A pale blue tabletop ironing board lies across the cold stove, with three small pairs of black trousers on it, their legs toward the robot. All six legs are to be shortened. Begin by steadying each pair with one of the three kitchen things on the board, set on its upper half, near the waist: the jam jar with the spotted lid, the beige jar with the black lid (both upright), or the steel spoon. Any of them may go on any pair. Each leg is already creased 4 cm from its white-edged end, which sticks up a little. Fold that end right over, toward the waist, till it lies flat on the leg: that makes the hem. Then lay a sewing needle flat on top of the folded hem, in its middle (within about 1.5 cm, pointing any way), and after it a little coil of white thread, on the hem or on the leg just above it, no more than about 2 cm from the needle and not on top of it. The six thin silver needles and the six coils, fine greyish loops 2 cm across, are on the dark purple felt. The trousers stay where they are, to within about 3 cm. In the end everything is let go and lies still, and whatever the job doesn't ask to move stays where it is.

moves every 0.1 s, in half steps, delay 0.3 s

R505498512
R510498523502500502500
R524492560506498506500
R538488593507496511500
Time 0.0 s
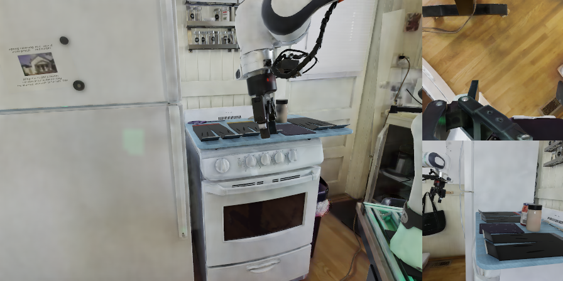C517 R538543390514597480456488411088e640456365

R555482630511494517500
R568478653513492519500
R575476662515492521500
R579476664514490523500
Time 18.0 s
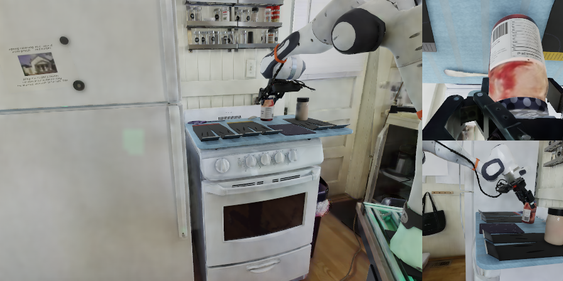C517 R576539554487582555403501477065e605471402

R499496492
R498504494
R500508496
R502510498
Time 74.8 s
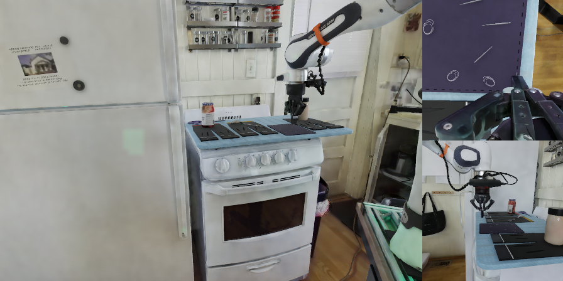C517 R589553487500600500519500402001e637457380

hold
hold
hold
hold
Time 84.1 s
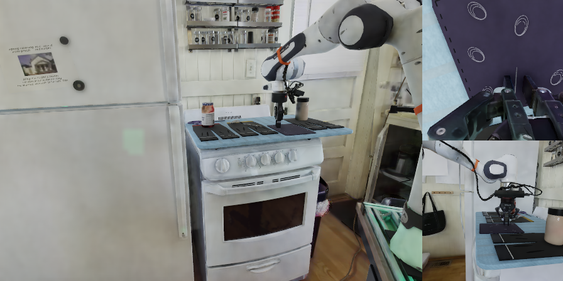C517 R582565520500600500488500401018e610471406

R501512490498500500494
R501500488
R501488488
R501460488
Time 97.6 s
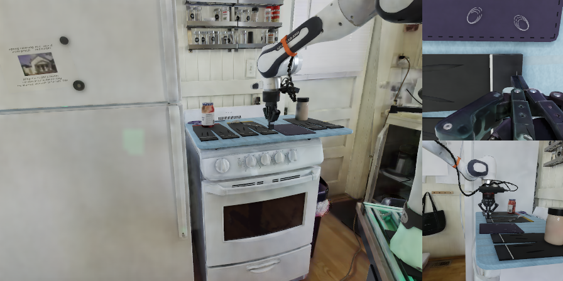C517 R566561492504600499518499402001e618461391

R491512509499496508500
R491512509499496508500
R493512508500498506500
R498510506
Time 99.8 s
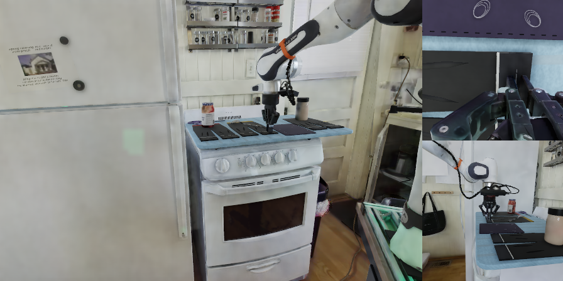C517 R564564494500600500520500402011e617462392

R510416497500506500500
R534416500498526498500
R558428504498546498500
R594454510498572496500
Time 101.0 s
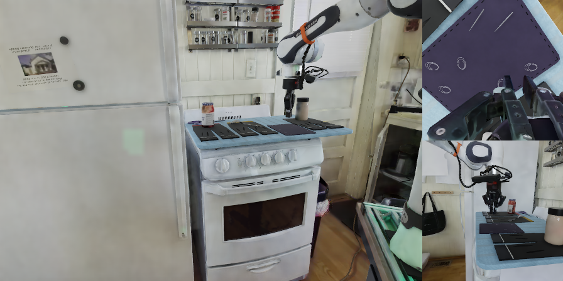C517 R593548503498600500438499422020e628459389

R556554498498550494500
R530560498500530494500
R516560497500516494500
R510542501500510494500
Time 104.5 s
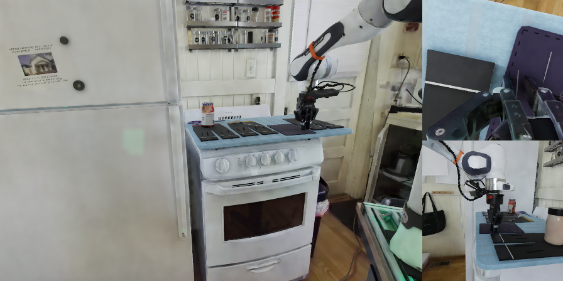C517 R610565504502600500408502460020e628460392

R494518500500498504480
R496518500500498504483
R504516502500500502493
R508504503
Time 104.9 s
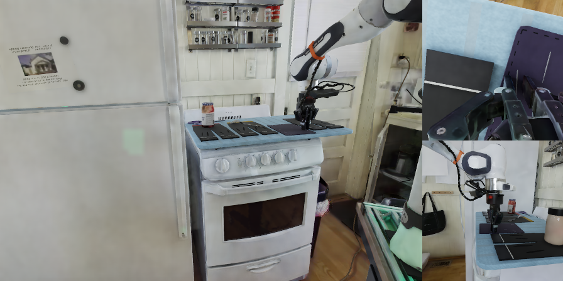C517 R609565504501600500409501460012e628460391

R508492503
R508464503
R508434503
R506424500
R506422494
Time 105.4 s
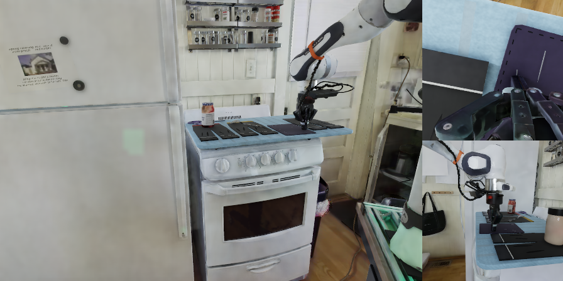C517 R608565504501600500409501460001e629460391

R507442490
R507464488
R507478488
R507486488
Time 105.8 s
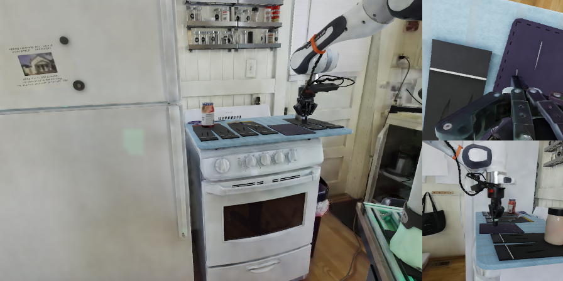C517 R608557505500600501409500459001e630460390

R505486488
R505486488
R505486492
R502488494
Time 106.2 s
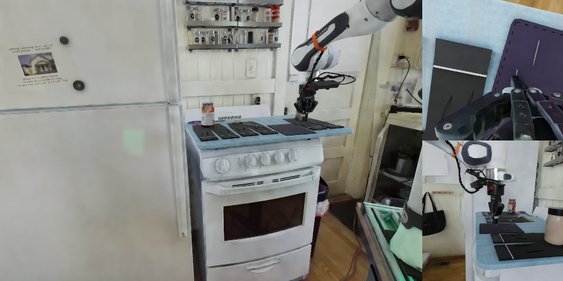C517 R609555505500600501409500459001e631459389

R500492496
hold
hold
hold
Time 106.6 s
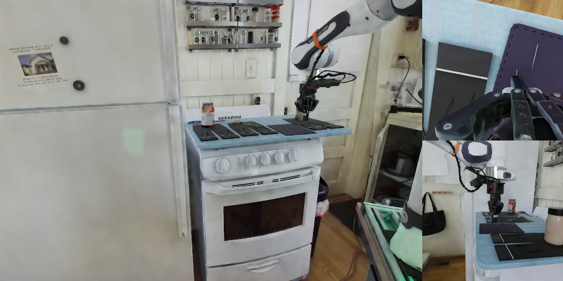C517 R609554504500600500409500459001e631459389

R498504500
hold
hold
R500504500
R502504500
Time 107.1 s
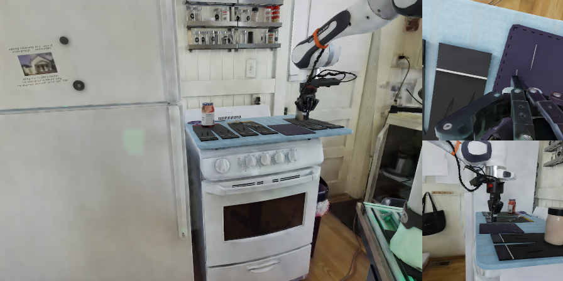C517 R609553504500600500409500459001e631459389

R502504500
R502504500
hold
R508502503500490500500
R518502505500480500500
R545500511500454500500
R571498517500432500500
R599496523500408502500
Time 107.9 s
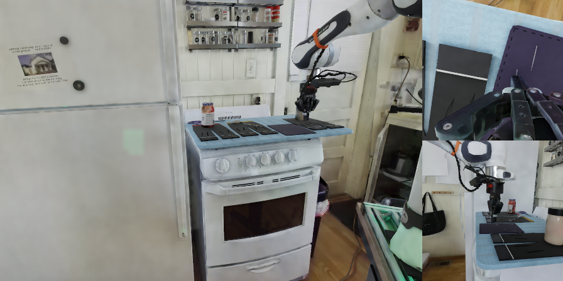C517 R610554503500600499409500458001e631459389

R614496526500394502500
R622494528500384502500
R622492530500380502500
R616492534500378502500
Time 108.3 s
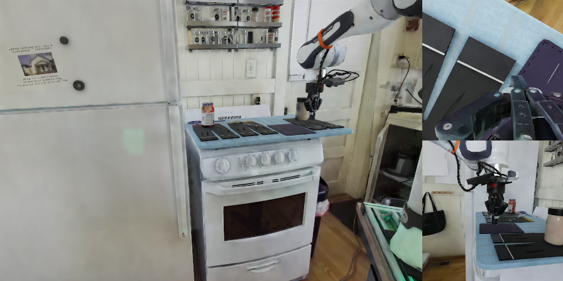C517 R619554505501600500427500431001e633459389

R612494538500380502500
R590518534500398502500
R568540533498418502500
R538552527500446502500
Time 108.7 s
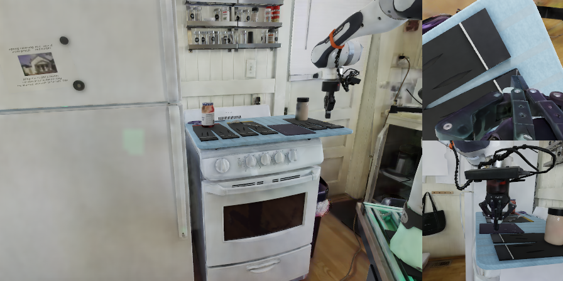C517 R639553507501600500478500403001e635459390

R516556529502468502500
R502548526502484504500
R497542522504490504500
R497526520504494506500
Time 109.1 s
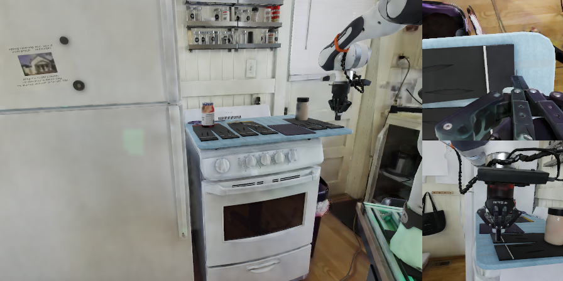C517 R650557509502600499516498401001e635460394

R497516516506496506500
R497506516506496506500
R497504514505496508500
R497504514505496508500
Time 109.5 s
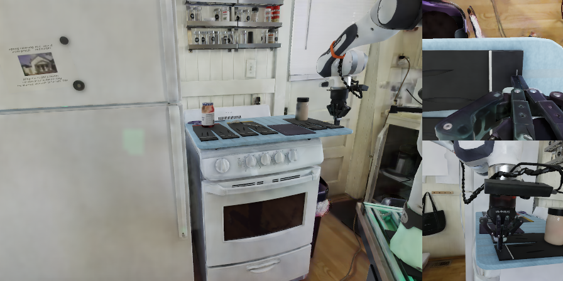C517 R650563510503600498520497402001e632462397

R497504514505498508500
R497504512504498504500
R495504508
R494504504
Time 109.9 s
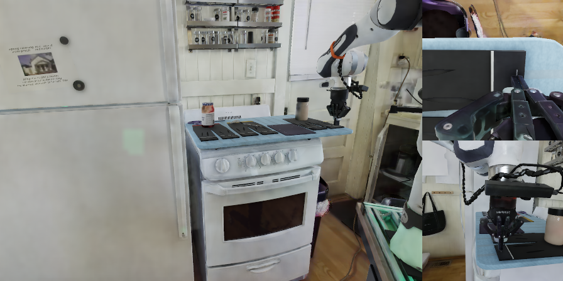C517 R650563511501600499521499402001e632462397

R494502502
hold
hold
hold
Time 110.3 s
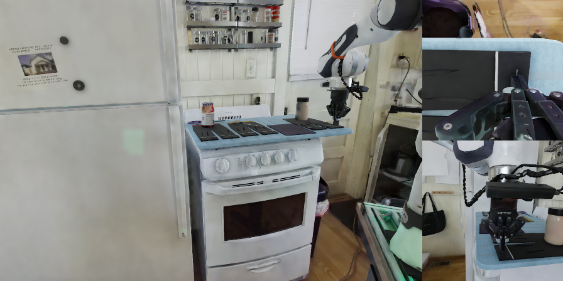C517 R650563512500600500522500402001e633462398

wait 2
R500498500500500500514
R500498500500500500510
R500498500500500500508
hold
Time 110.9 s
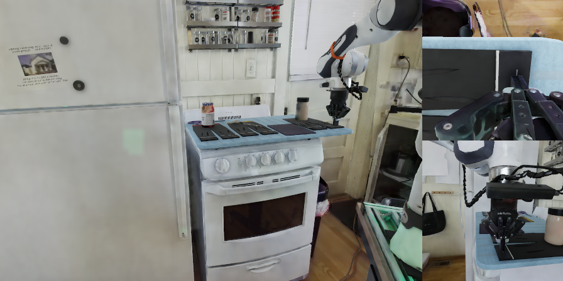C517 R650563512500600500522500402003e632462398

R500484500
R500470500
R496438498500504500500
R492410493498510500500
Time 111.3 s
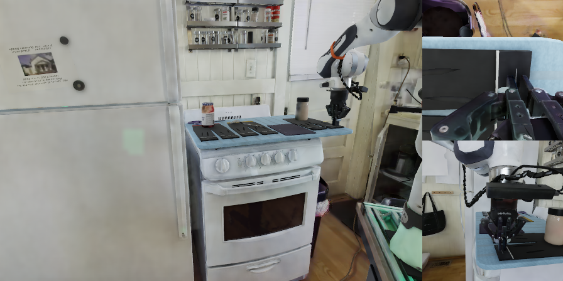C517 R650563512500600500522500402010e633462398

R467410480498532500500
R444422468498554500500
R411450454496582498500
R390472444496602498500
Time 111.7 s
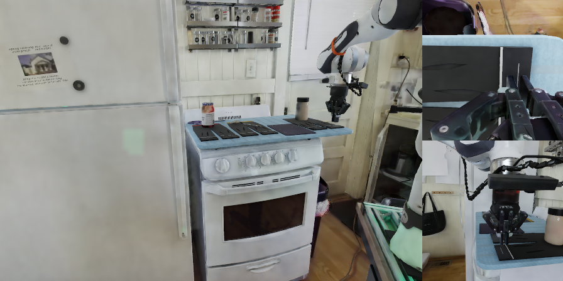C517 R649557513499600501519501402010e633461396

R382488438494610498507
R414496444494584498507
R416498442496588498500
R414496442496598496500
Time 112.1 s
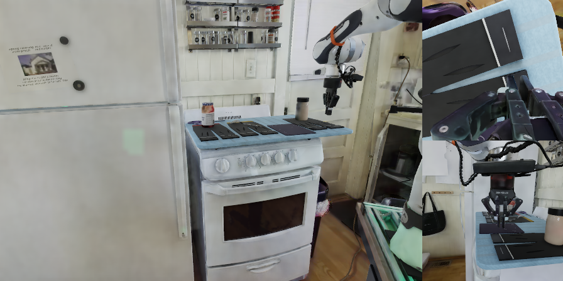C517 R634549510499600501474501403013e635459391

R398494437496612496500
R392498436498612496500
R394502439498608496500
R427526449498584496505
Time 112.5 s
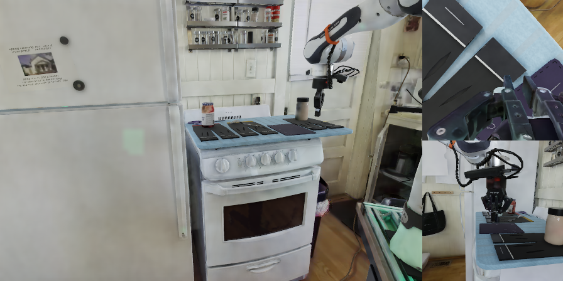C517 R621549505498600500439499421018e635458387

R456548463500560496505
R488558477500536494500
R503556484500520494500
R509538491500510494500
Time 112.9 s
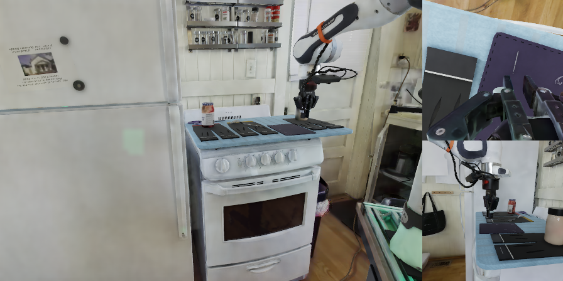C517 R603551498498600500407498462023e634458384

R506522494500506494500
R506512496500504496500
R506506498500504496500
R506506498500504496500
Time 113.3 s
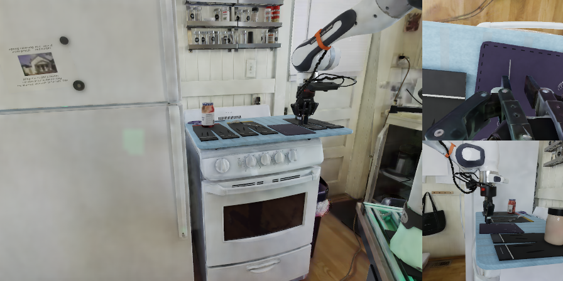C517 R603557496498600499405498469023e634458384

R506506498500504496500
R506506498
R506504498
R504502498
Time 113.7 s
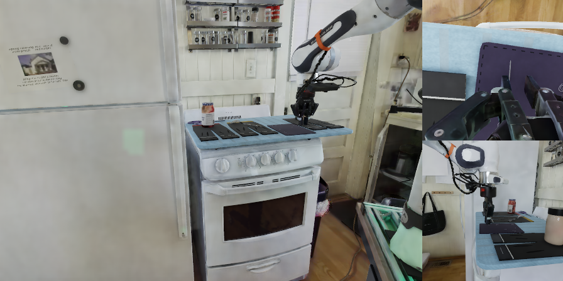C517 R603558496498600500405498470023e634458384

hold
hold
hold
hold
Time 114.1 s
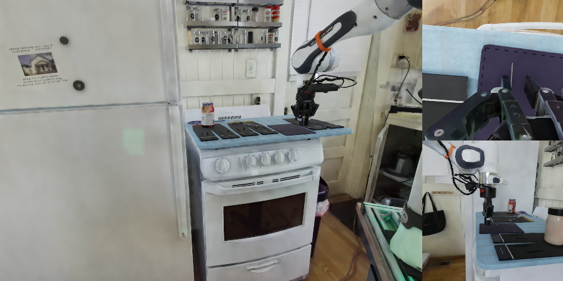C517 R604558495500600500404500471023e634458384

R502506500
R502514500
R500524500
R500530500
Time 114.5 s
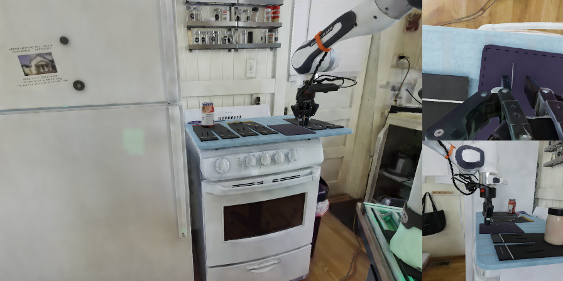C517 R604558496500600500404500471023e634458384

R500534500
R498536502
R498532502
R498530502
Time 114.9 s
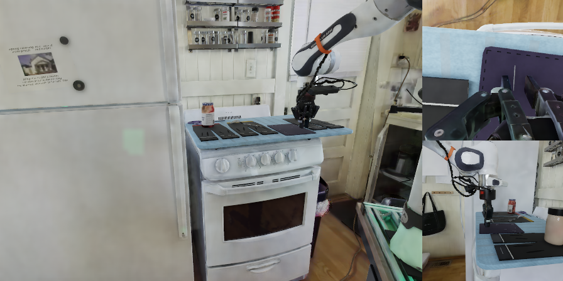C517 R604562495500600500404500471023e634458385

R496524502
R496522502
R496522502
R496522502
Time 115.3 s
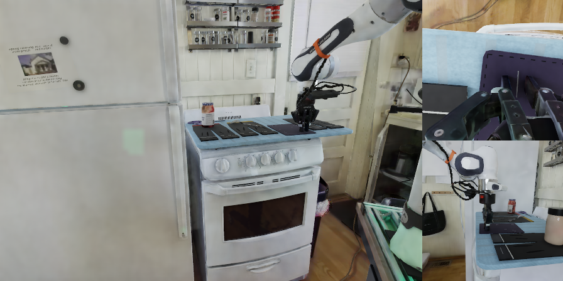C517 R605565495501600500404501471023e633458386

R496520502500498502478
R496518502500498502478
R498518502500500502480
R508516505498500500490
R510504503
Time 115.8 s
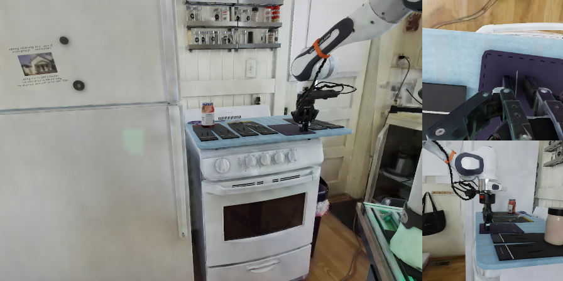C517 R603565495501600500404501470010e633458386

R510492503
R510464503
R510434503
R510424503
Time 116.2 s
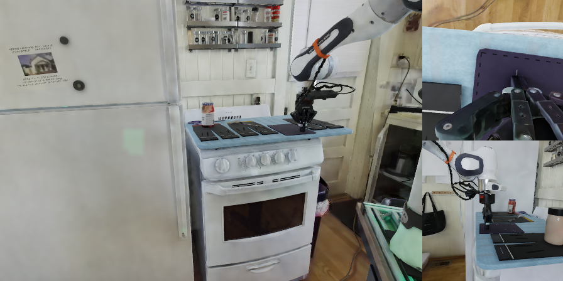C517 R603565495500600501404500470001e633458385

R508422499
R506440494
R507460490
R507474490
R507480490
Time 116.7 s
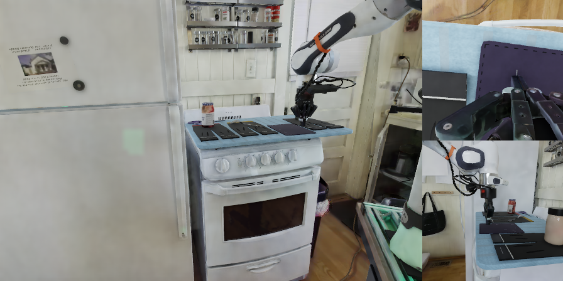C517 R603557497500600501405500470001e634458384

R507482492
R507480492
R504482494
R504486496
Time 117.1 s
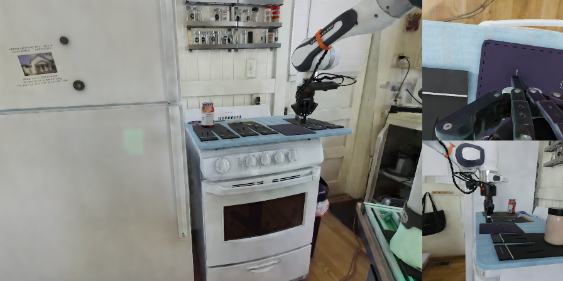C517 R603556496500600501405500470001e635458384

R502492498
hold
hold
hold
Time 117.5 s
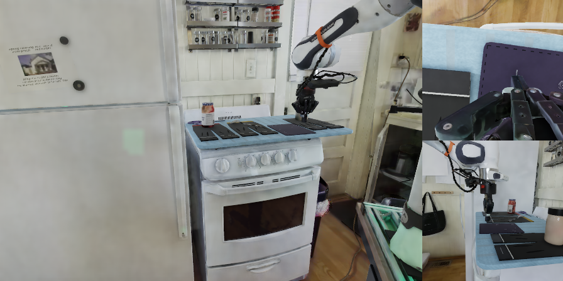C517 R604554496501600499404500470001e635458383

hold
hold
hold
hold
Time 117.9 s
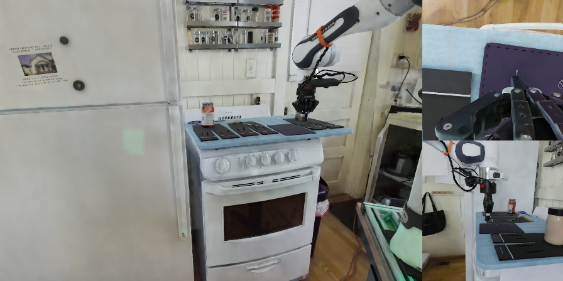C517 R604554495501600499404500470001e635457383

R506502502500490500500
R512502507500478500500
R529500514500446502500
R545498523500418502500
R558498530500398502500
R564496536500386502500
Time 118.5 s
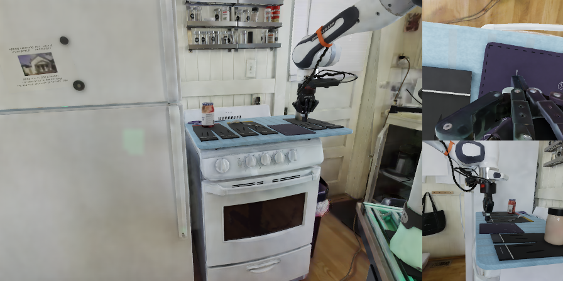C517 R605554496501600500407501462001e635457383

R563496540500380502500
R561496542500378500500
R559498544500378500500
R557500544498376502500
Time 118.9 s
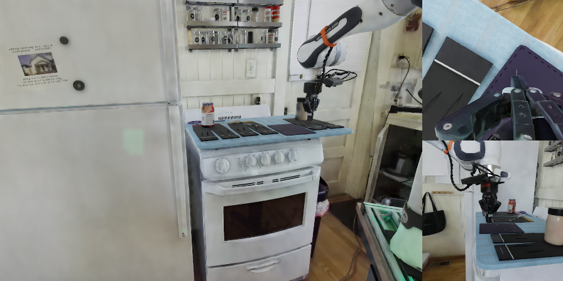C517 R614553499501600500439501421001e636458384

R549522539498392502500
R540542537498406504500
R522554530498438504500
R508558529500462504500
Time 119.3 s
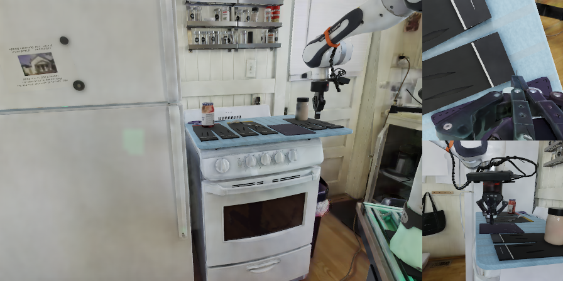C517 R624553503502600500494501400001e635458386

R498552526504480504500
R495544522504490504500
R495530518504494506500
R495516514504496506500
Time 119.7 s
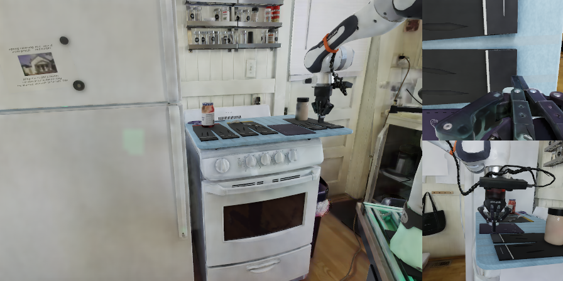C517 R627560505503600498519497402001e633459390

R495508514506496506500
R495504514505496508500
R495504514505496508500
R495504512505496508500
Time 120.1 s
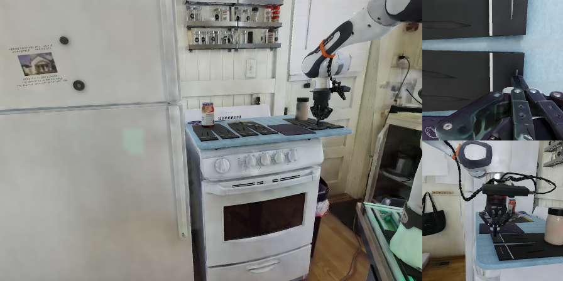C517 R627563505503600497520497402001e632460392

R497506510504498504500
R498506506
R496504502
R496502502
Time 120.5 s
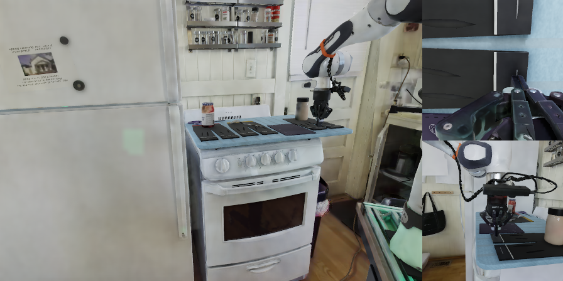C517 R627563506501600499521499402001e632460392

R496502500
hold
hold
hold
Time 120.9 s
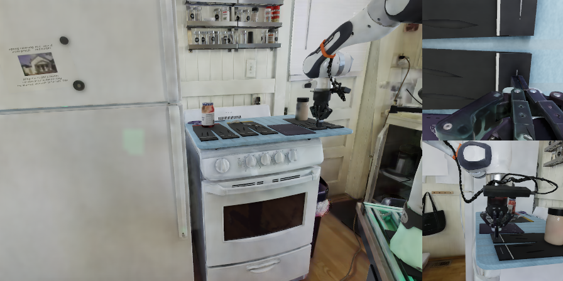C517 R627563507500600500521500402001e632460392

hold
hold
R500498500500500500514
R500498500500500500510
R500498500500500500508
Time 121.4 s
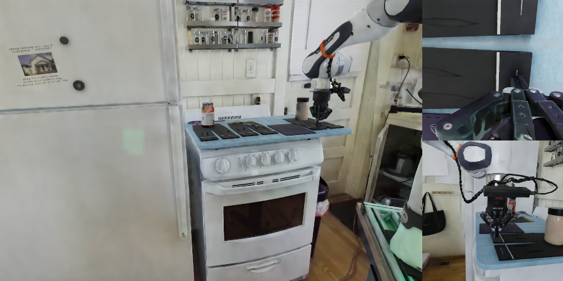C517 R627563507500600500522500402001e631460392

hold
R500484500
R500472500
R496440498500502500500
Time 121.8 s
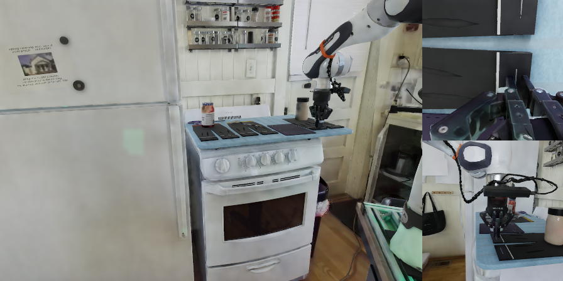C517 R627563507500600500522500402010e631460392

R490410495500504500500
R465408484498520500500
R440418472498534500500
R403444457498554498511
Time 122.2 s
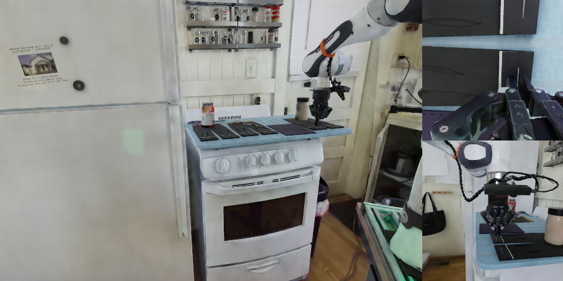C517 R626560508500600501522501402010e632460391

R371466447496566496511
R352480440496578494516
R344488437496582494507
R362496440496578494511
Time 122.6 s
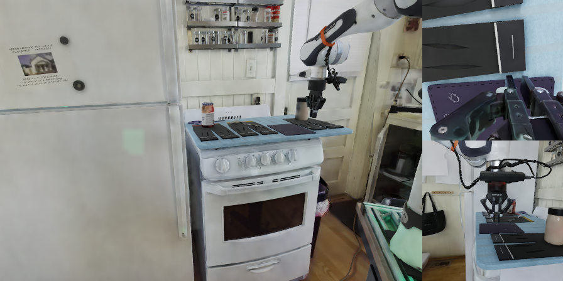C517 R616551506497600501504501400017e633459388

R383500446496572494500
R427522459498554494505
R458544471498538494500
R487554485500524494500
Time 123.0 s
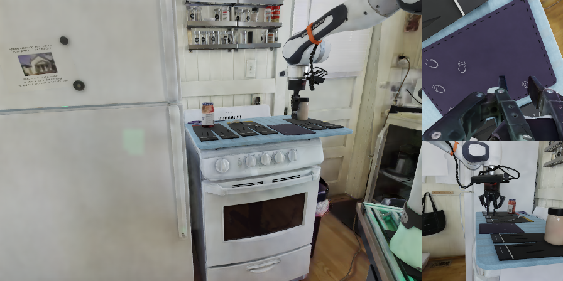C517 R588550498497600500463499407034e630459386

R502554496500514494500
R506536500500508494500
R504518500500506496500
R504506502
